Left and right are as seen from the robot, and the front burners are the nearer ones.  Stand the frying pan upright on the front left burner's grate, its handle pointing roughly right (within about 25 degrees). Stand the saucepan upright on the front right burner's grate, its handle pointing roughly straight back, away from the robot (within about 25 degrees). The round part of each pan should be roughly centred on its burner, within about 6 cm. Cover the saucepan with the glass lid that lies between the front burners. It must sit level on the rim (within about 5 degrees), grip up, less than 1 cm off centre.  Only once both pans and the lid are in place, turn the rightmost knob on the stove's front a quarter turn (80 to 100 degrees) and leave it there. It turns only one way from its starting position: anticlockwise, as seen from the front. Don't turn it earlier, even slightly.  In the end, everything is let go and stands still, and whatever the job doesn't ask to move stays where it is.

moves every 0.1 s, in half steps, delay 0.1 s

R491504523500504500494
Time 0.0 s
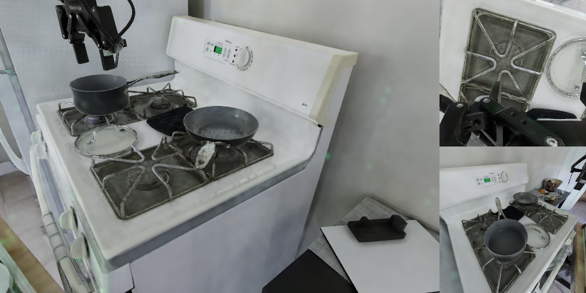C531 R441537377507600498421507560089e372458278

R483508545500508502494
R472512572502512502486
R465512594502514504491
R464512600502514504493
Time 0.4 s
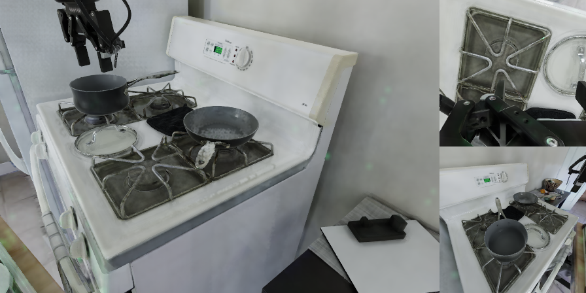C531 R440538380507600497422507562081e373457279

R464512604502516506490
R466512606502516506490
R466512604502516506491
R466516604502516506492
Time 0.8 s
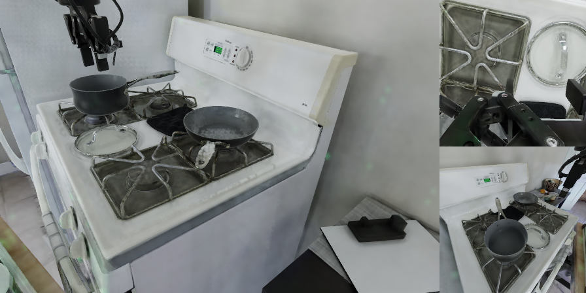C531 R434541394506600497426506567062e378453289

R464518606502518506492
R464518604502518508493
R464522604502518508494
R464526604502518508494
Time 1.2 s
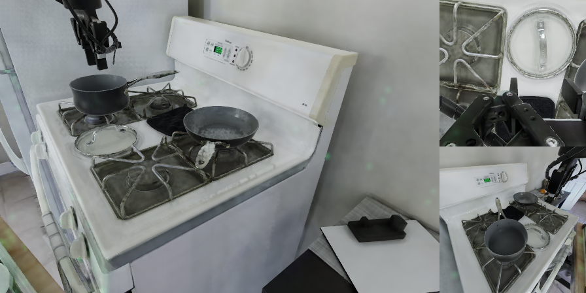C531 R429544407505600497431505573054e383450299

R464530600502518508494
R465534596502516506500
R471534588502516506500
R478530577502514504500
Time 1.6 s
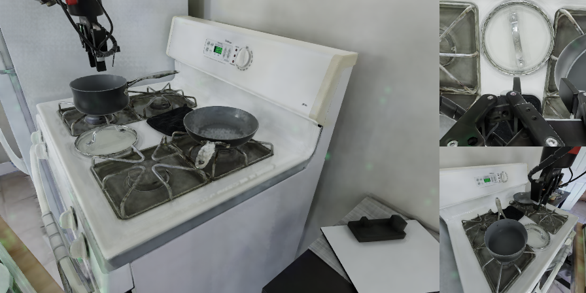C531 R423549420502600498437503577048e389449310

R486524565502512502500
R493518552502510502500
R496514542502508500500
R498512536502506498500
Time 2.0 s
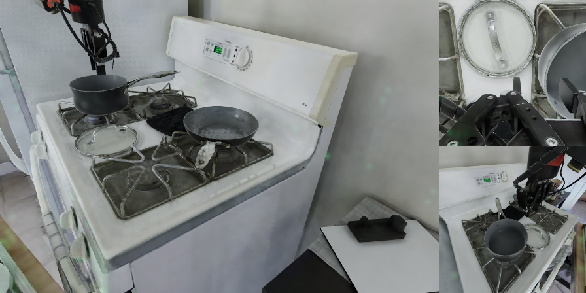C531 R419553428499600499441501581048e393449317

R500510532502506498500
R500510528
R499508526
R499508526500504498500
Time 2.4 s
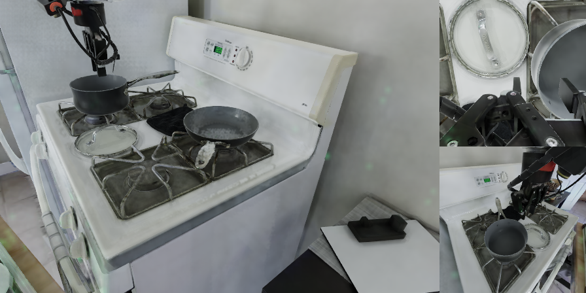C531 R418555431499600499442500582048e395449320

R499508526500506498500
R501506522
R503502518
R505500514
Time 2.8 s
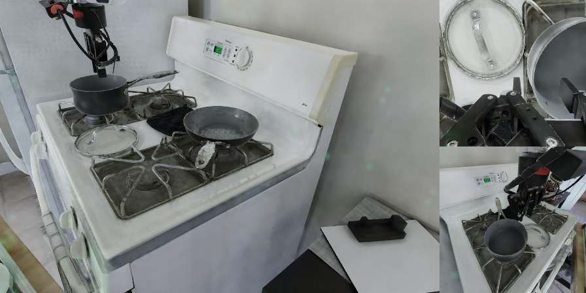C531 R418556433498600499444500583048e397450322

R505498512
R505496510
R505496510
R504498508
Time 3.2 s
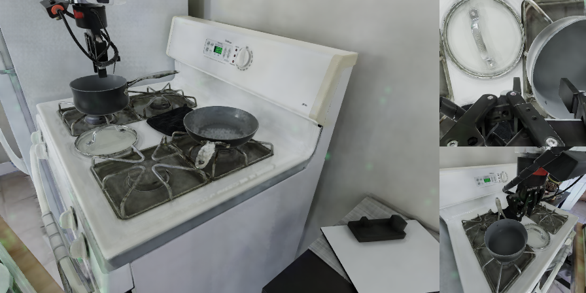C531 R418556434499600499444500583048e397450323

R502500506
R502500504
hold
hold
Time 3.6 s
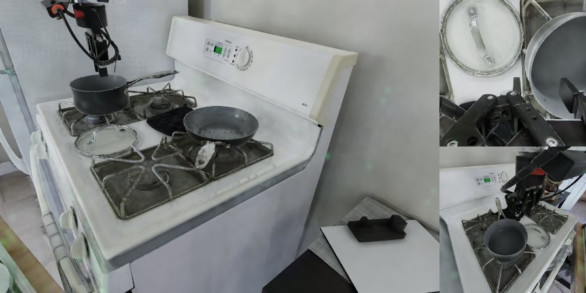C531 R418556435499600499445500583048e398450324

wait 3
R504526498
R506548500
R504548498
R504558494
R504556492
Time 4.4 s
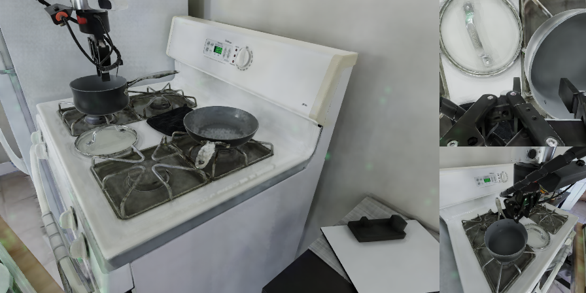C531 R419561436499600499444500583048e399451326

R503552490
R501546490
R501532490
R501526490
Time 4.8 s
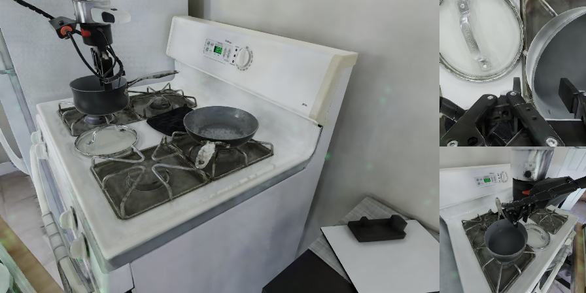C531 R419568436499600499444500583048e401451329

R501522490
R501524488
R499524488
R499526488
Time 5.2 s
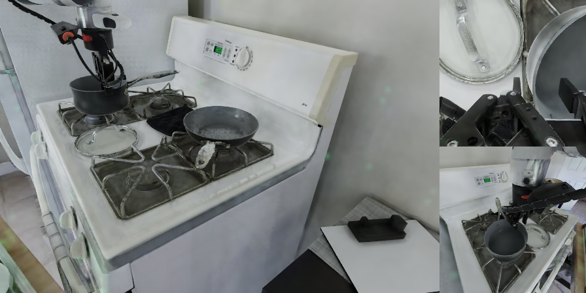C531 R419571436499600499444500583048e402452330

R499526488
R499520488
R499514488
R501508488
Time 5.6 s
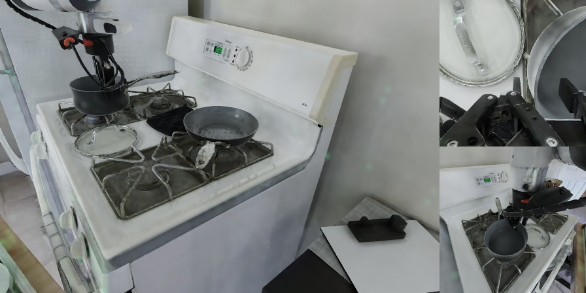C531 R419573436499600499444500583048e403452332

R501504488
R501504490
R502500492
R502498494
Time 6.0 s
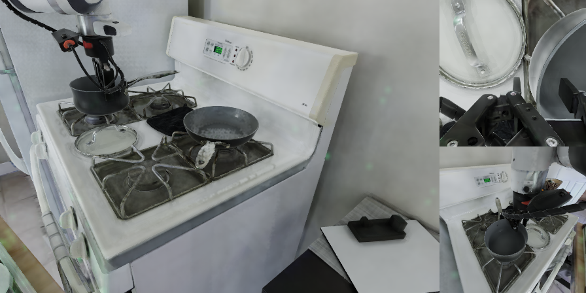C531 R419575435499600499444500583048e403452332

R502496494
R502494496
R502494496
R502494498
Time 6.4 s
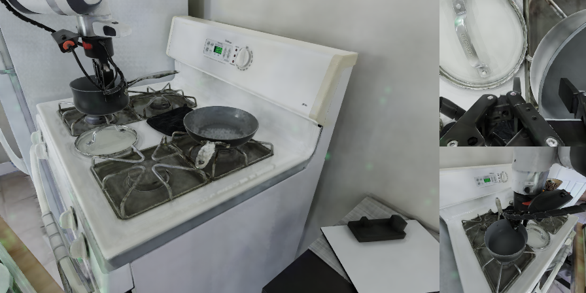C531 R419575435499600499444500583048e403452331

hold
hold
hold
hold
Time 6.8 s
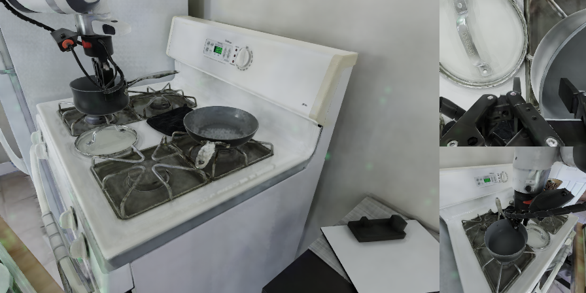C531 R419574435500600499445500583048e403452331

hold
R498502500500500500460
R498502500500500500460
R498502500500500500460
R498500500500500500464
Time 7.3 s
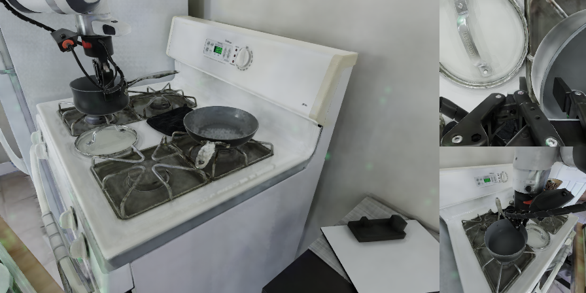C531 R419574435500600499445500583031e403452331

R498500502500500500474
R498500502500500500484
R498500502500500500494
R500500502500500500495
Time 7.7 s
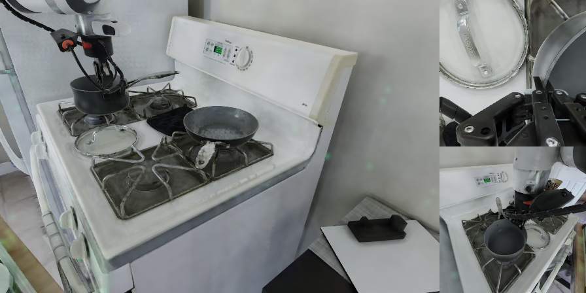C531 R419574434500600499445501583005e403452331

R500500502500500500495
R500500502500500500495
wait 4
R500474500500494500495
R502448498500490500495
R525424475500480500495
R549402451500474500495
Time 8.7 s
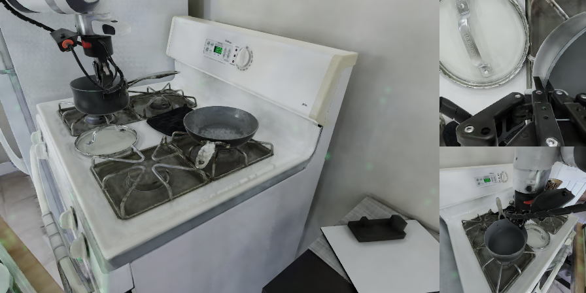C531 R419573434500600499443501582004e402452330

R564412434502474502495
R570430424504478502495
R565456418504480504495
R559472414502480504495
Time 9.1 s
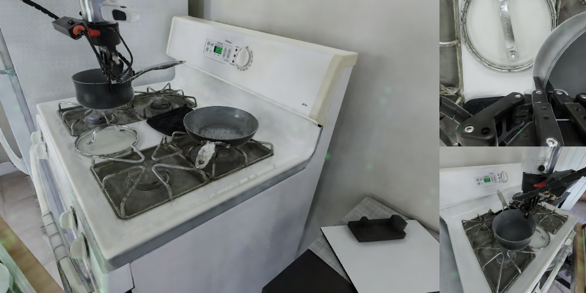C531 R428565428502600498435502576004e399450323

R555476417502480504495
R554476421504480504495
R554474425506480504495
R556472427506480504495
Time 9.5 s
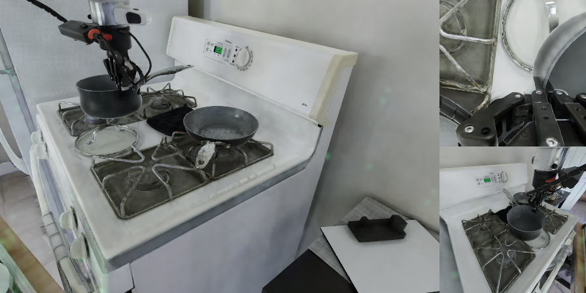C531 R440565414502600496428504569004e396449316

R556472429506482504495
R558474431508482504495
R558474431508480504495
R558474431508480504495
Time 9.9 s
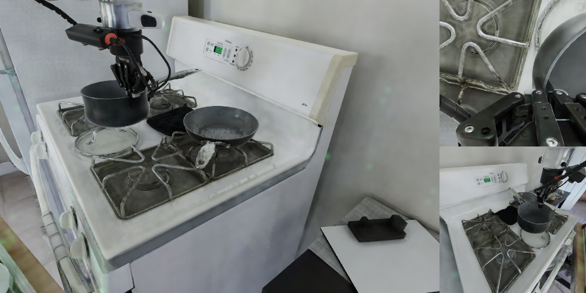C531 R450565402501600496423504563005e394448311

R558474433508480504495
R560476432508480502495
R562476432508480502495
R564476432506480500495
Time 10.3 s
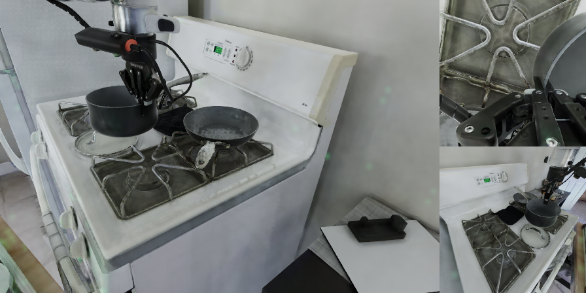C531 R459565391500600497418502557005e393448307

R566476430506480500495
R568476430506478498495
R568480430506478498495
R568482430506478498495
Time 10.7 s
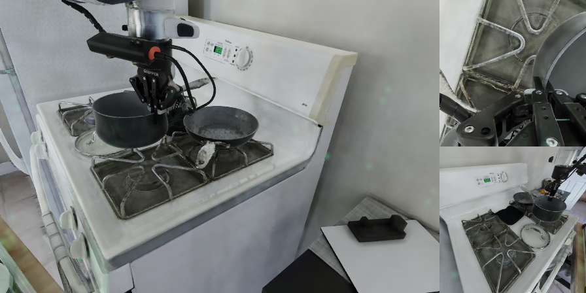C531 R469565380499600497413501550005e393448305

R562484436506480498495
R546484457506484498495
R534498472506488496495
R527510484506490496495
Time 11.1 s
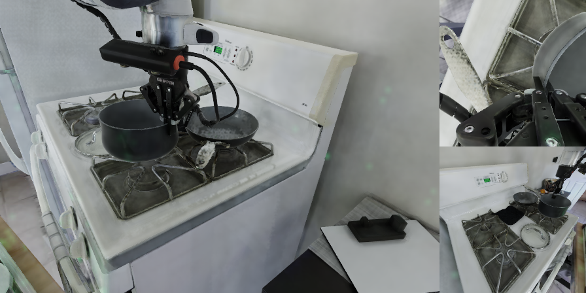C531 R477566371498600497410500544005e394448304

R523518489506490496495
R523520489504490498495
R524510493504492498495
R522508499504494498495
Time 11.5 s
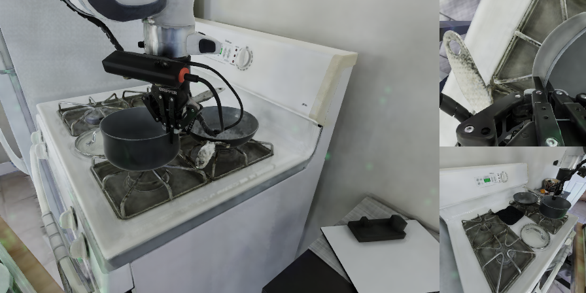C531 R478570368499600498409500542005e395448304

R520506503504494498495
R518506503504496498495
R516506503504496498495
R516508503504496498495
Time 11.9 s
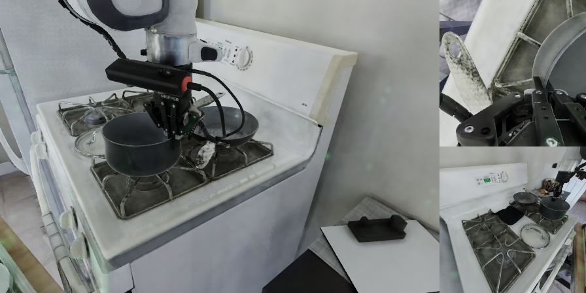C531 R479573368499600498409500541005e397448305

R516508503504496498495
R516502503504496498525
R514500503504496498525
R514500501504496498524
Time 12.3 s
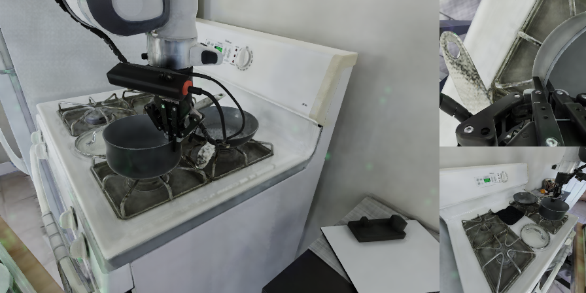C531 R479574368499600498409500541010e398448306

R510502499504496498514
R510502497502496500505
R508502498
R506504498
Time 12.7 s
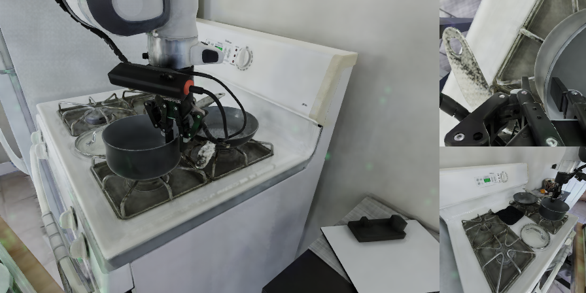C531 R480574368500600499409501541030e398448306

R504504500
R502504502
hold
hold
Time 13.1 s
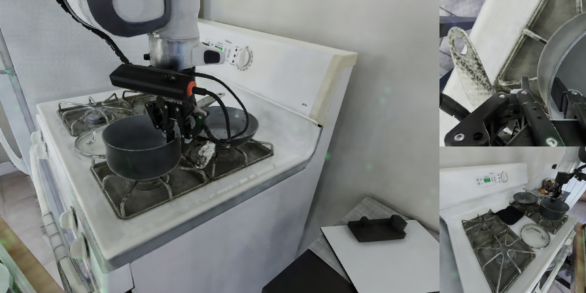C531 R481574368500600499408501539030e398448306

hold
hold
hold
hold
hold
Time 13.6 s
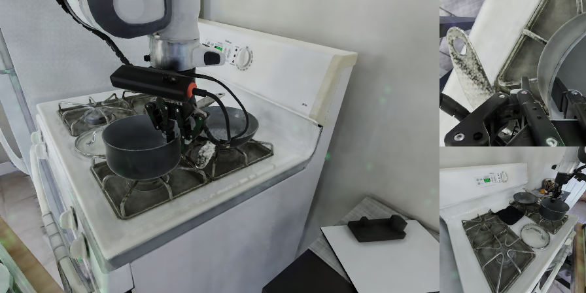C531 R480574368500600499408501539030e399448306

hold
hold
R500470502
R502444500500504500500
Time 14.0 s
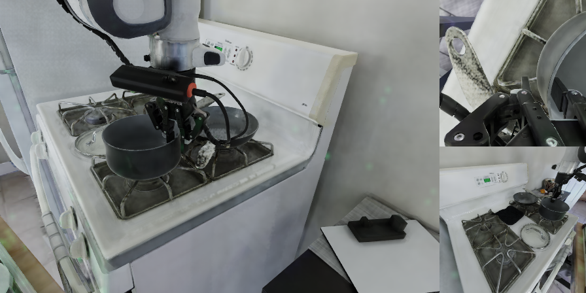C531 R480574368500600499408500540030e398448306

R481412513500508500500
R455388523500514502500
R428408536498514502500
R412436545498514500500
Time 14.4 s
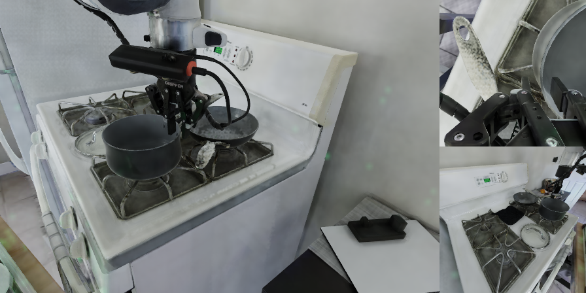C531 R480565371500600501409500542030e395448304

R403468548496514500500
R423486528496510502500
R423496524496510502506
R421498525496512502506
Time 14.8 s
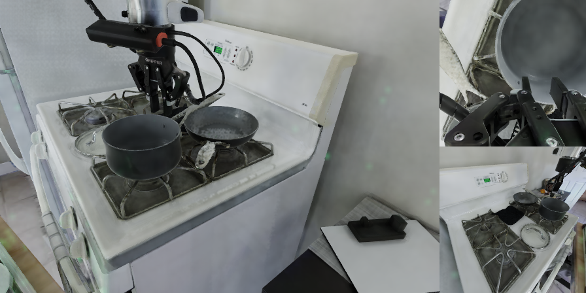C531 R470559380501600501411501545030e389449301

R412498531496514502505
R425496520496510502500
R423496522496510502500
R421494525496512502500
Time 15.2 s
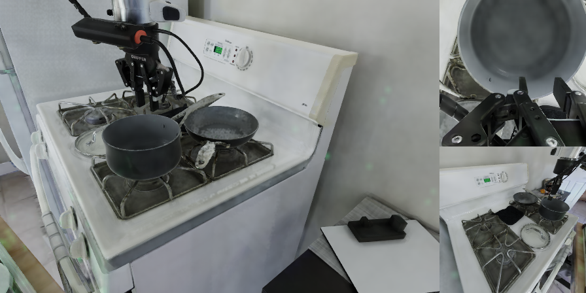C531 R460559387501600501412500548036e388449301

R412494531496514500500
R429494518496510500500
R427494520496510500504
R425494524496512500500
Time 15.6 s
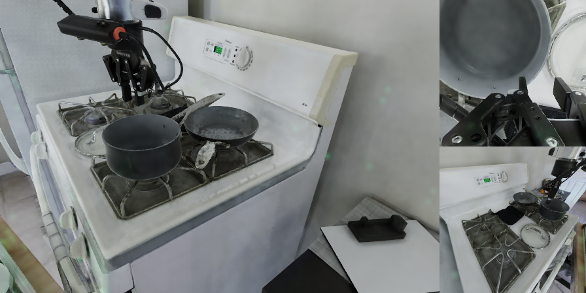C531 R452559394500600501414500551036e387449301

R418494533496514500500
R433492522496510500500
R433492528496510500500
R432494532496512500500
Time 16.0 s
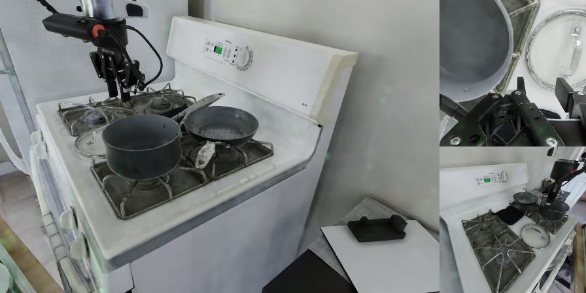C531 R441560400500600501416500554040e386449302

R424496542496514500500
R440496533496510500500
R446516531496512502505
R453532527496512502505
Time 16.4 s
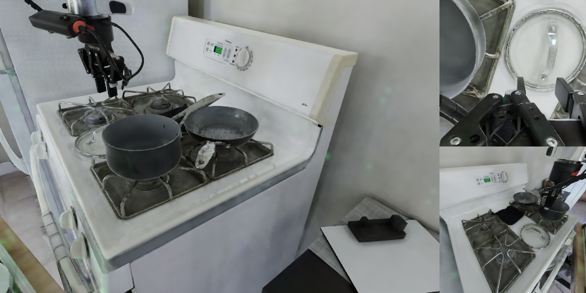C531 R431559406501600501418500557041e385449303

R458542528496512502500
R462542528496512500500
R469532524498510500500
R479528515498510500500
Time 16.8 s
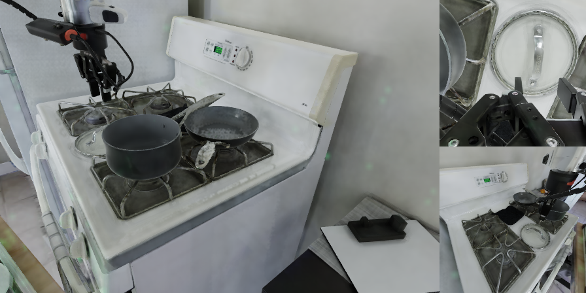C531 R426565409500600500420500560045e387449307

R487524511498508500500
R490524507498508500500
R492522504498506498500
R492522502498506498500
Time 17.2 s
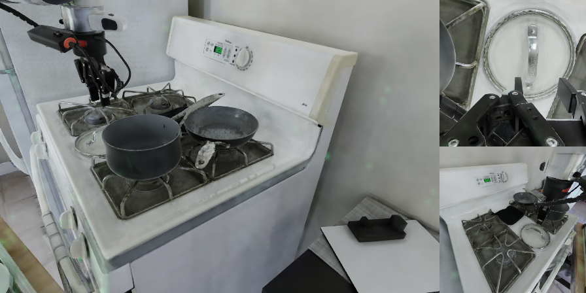C531 R424568411499600500421499561045e389449310

R494522500500506498500
R496522498500506498500
R496520496498506496500
R496514494498504496500
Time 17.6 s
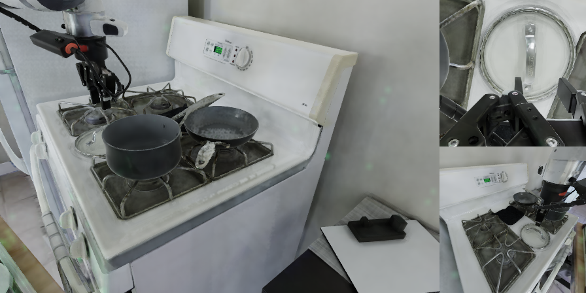C531 R424571412499600500422499562045e390449312

R496510492
R498506492
R498504492498504496500
R498504492498504496500
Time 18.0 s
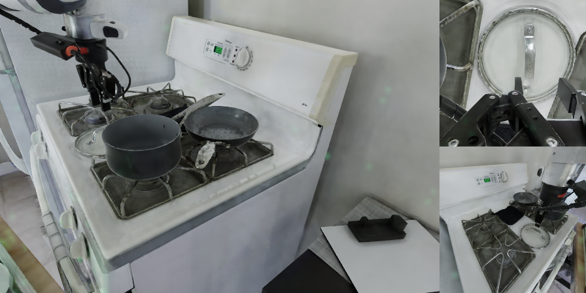C531 R423572412498600500422499562045e391449313

R500504492
R502504492
R502502494
R502500496
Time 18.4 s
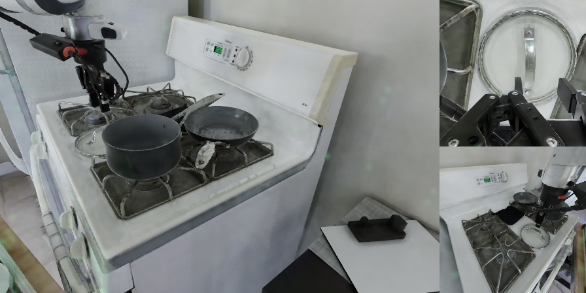C531 R423573411499600499423500564045e391449313

hold
hold
hold
hold
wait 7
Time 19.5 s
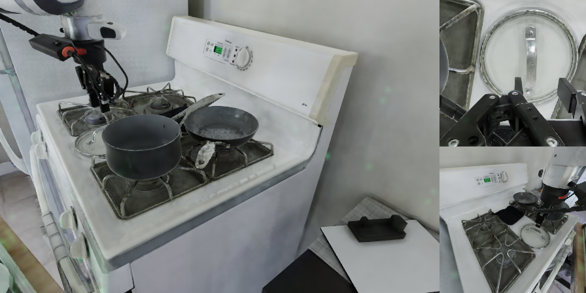C531 R423572411500600499423500564045e391449312

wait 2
R500524500
R500546500500496500500
R500546502
R498554504
R498554508
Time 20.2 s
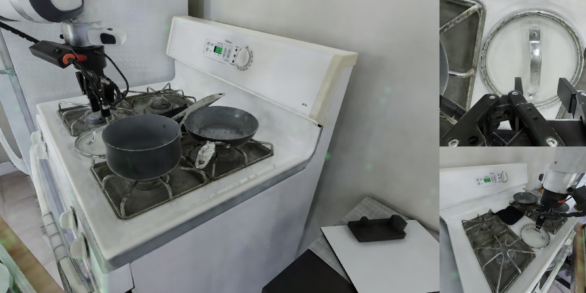C531 R424576410501600500422501563045e391449313

R499554510
R497550510
R497538510
R497532510
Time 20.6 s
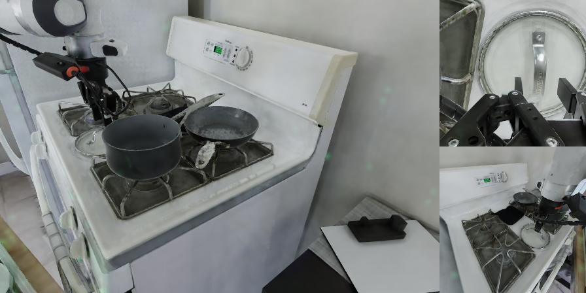C531 R424582410501600500422501562045e394449317

R499528510
R499528510
R499530510
R499530510
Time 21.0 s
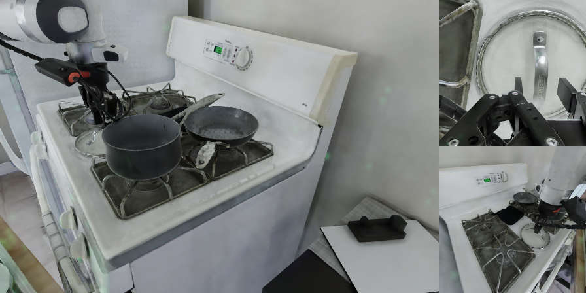C531 R424585410501600500422501562045e396449319

R498530508
R498524508
R498518508
R498514508
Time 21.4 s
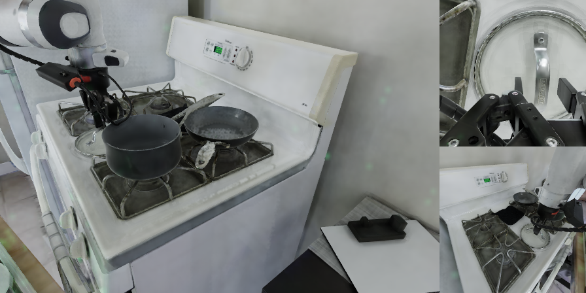C531 R423588410501600500422501562045e397450321

R498510508
R500510508
R502506508
R502502508
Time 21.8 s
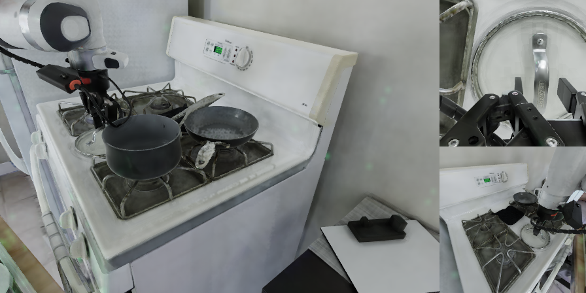C531 R423589410500600499422501562045e398450322

R502500508
R500498506
R500498504
hold
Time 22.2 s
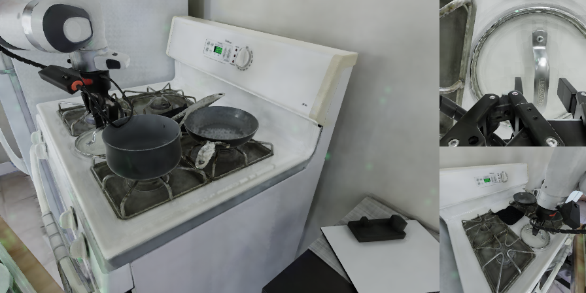C531 R423589411500600500422500562045e398450323

hold
hold
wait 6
R500498496500500500460
R500498496500500500460
